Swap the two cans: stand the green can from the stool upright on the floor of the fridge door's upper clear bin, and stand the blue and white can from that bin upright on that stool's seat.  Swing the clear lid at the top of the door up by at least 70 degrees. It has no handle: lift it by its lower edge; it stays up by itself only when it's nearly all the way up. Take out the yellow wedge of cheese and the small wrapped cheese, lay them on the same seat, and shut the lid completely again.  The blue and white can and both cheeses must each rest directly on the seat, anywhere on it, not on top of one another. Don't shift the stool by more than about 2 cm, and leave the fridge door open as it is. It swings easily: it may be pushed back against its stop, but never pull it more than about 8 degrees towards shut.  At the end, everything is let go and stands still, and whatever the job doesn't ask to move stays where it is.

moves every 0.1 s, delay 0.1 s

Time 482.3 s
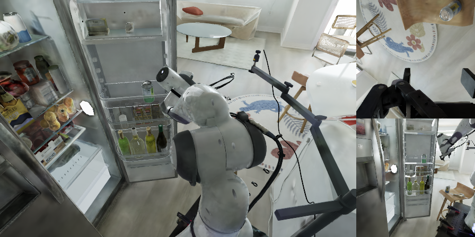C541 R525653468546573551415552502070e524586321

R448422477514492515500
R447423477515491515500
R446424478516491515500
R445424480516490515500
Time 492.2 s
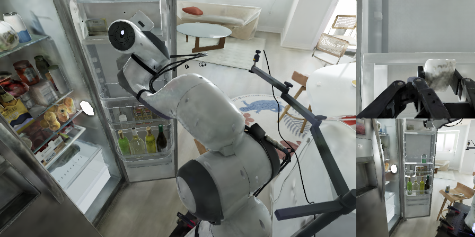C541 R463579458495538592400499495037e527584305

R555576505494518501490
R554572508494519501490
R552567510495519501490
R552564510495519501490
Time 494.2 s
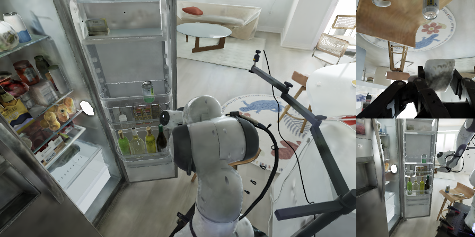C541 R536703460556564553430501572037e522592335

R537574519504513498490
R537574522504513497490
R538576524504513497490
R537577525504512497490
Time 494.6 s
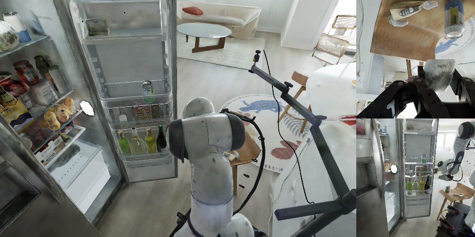C541 R548727456562564544441502581036e519601349

R537578526504512497490
R536579526504511497490
R532571527504510497490
R528564527504508498490
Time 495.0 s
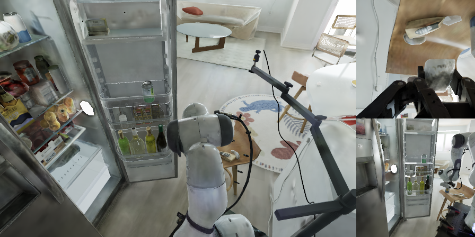C541 R559751455568564535452503588037e518615363

R521548528504506498490
R515535527504504498490
R507519527504502499490
R502508526504501499490
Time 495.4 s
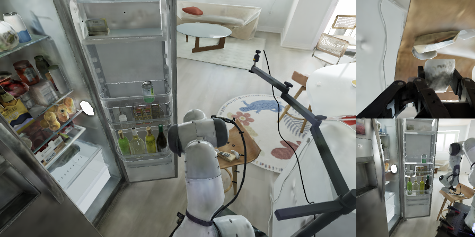C541 R565764455571563532457503590037e518625371

R499501524504501499490
R499498522504501499490
R499498520503501499490
R499499519503500499490
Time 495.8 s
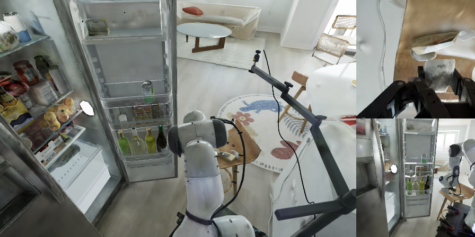C541 R565765457571563533457502590036e518628372

R500499516
R500500511
R501500506
R500500503
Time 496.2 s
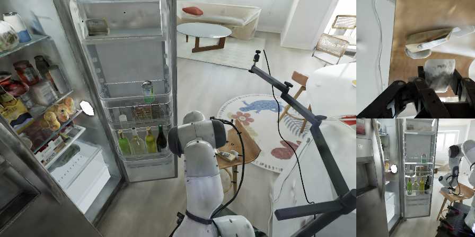C541 R565765461571561534457500590036e518629373

hold
hold
R499499498
R499499498
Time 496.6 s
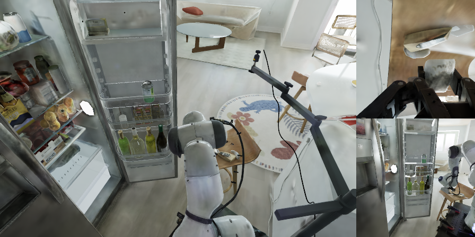C541 R565765462571561534457500590036e518631373

R500499498
R500499498
R500499498
R500499498
R500499498
R508511502
R517523507
R527539513
R534551520
R530555522
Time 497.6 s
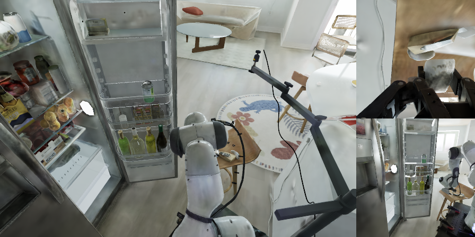C541 R571770461573561531460501591036e520636375

R523555523501497501490
R512548521501496502490
R503540519501496502490
R497531516502496502490
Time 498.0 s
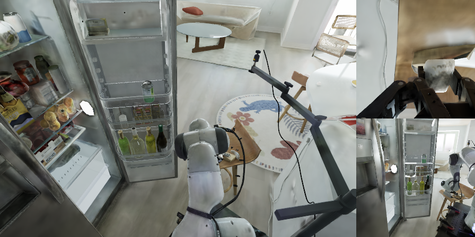C541 R578784463573561530461502592036e524647379

R495525514502496502490
R495518512502496502490
R496512510501496502490
R496508509501496502490
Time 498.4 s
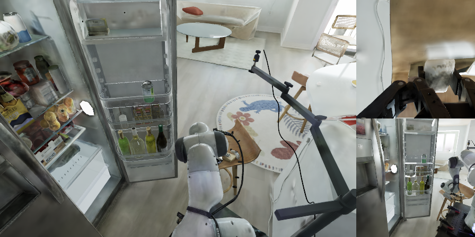C541 R578788465573561531460502592036e524652380

R497506509501497502490
R497506508501497502490
R497506507501497502490
R498506506501497501522
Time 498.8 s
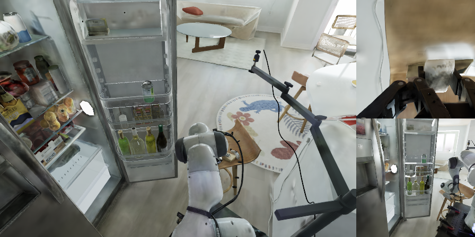C541 R577789466572561531459501591036e524653381

R500504504501498501522
R501502503501498500522
R501500502501499500514
R500499501500499500505
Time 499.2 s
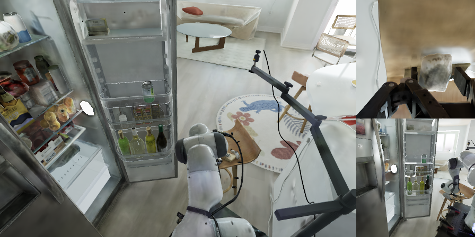C541 R578790467571562533458500591058e524655381

hold
hold
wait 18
R492487495
R484476490
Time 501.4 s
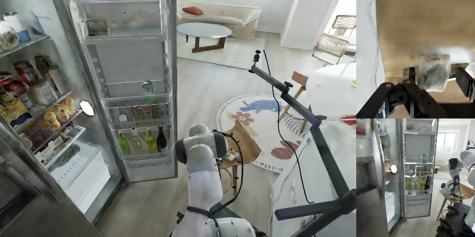C541 R577790467571562534457500590058e524653380

R477457486
R473443483
R471425480
R471414476
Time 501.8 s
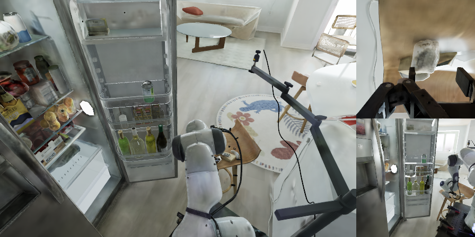C541 R569778466569562536455499589058e520642377

R472406475498500496492
R472403474496498495492
R473402477494494492494
R474403480493490490500
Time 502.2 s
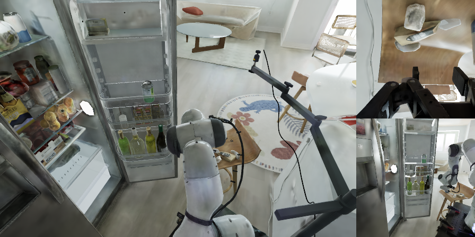C541 R559752465569561539450502587050e516622368

R475404484492487489500
R476405487491486488500
R477405490491485487500
R477404492491484487500
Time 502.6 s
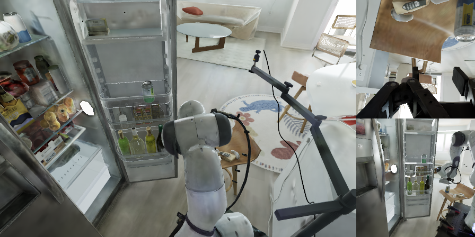C541 R550725464568557546437513576050e516605353

R477405493491484487500
R477405494491483487500
R477406494490484486500
R477406494490484487500
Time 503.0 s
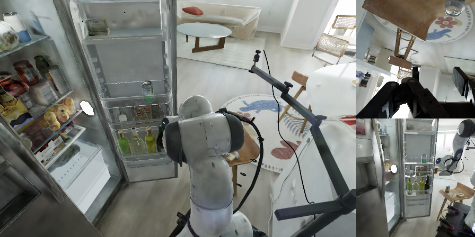C541 R541697466564553556425528560050e519594338

R476407494490484487500
R475407495491484487500
R475408495491484487500
R474409495491484486500
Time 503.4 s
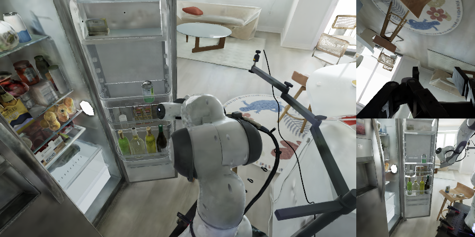C541 R533670467558551564419541541050e524587324

R473409495492484485500
R471408497492484485500
R469409497494484483500
R467409496495484482500
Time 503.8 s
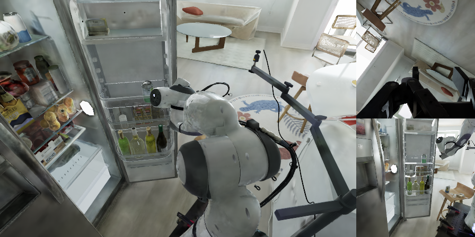C541 R523644466551548572419555521050e528584312

R465410494496484481500
R463412492497484481500
R462412489498484480500
R461413487500484479500
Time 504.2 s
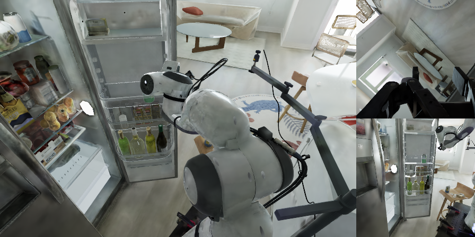C541 R511618464544540581429571504050e531584304

R459414485501484478500
R458415483502483477500
R456416481504483475500
R455416481506482475500
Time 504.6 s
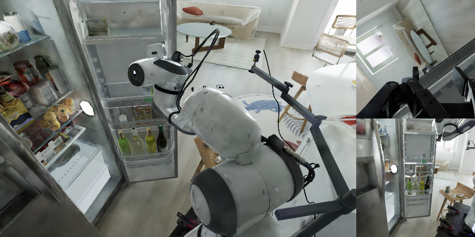C541 R498594458534530589447585492050e534584298

R453415481507481474500
R452415482508480475500
R451414483508480475500
R450413485508480475500
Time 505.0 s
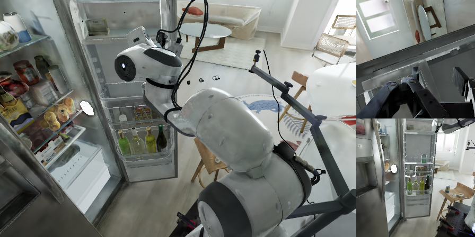C541 R484571451520517596472595489050e536584294

R447416498508483477500
R444420511506485480500
R447435529504489487500
R449448544502492492500
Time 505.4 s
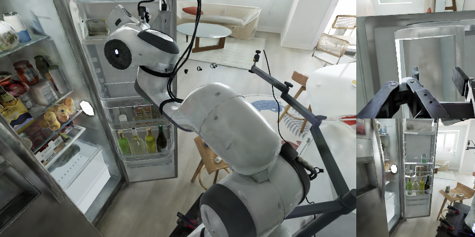C541 R471549447506508599496600492050e534584297

R457463548501496496500
R464473546
R473480534
R481485523
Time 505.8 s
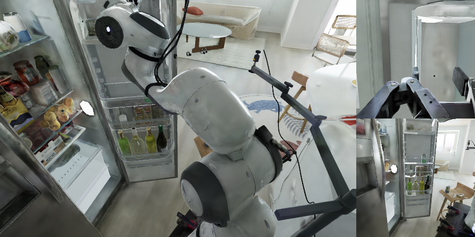C541 R463542457504507600501600492050e527584307

R487487515
R491489510
R492491508
R492493508
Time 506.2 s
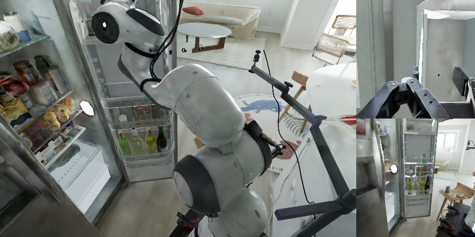C541 R462540459504507600501600493050e524584311

R493494508
R494495506
R497496504
R499497501
